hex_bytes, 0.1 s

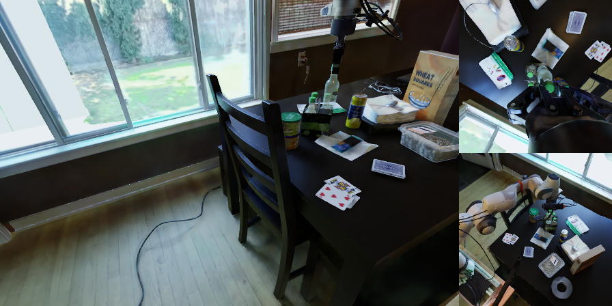R 374 217 849, 1 100 0, -43 0 -90, 26. Camera 492, -4 55 84, 100 7 0

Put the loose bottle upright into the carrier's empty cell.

8058007FB800800800FFF
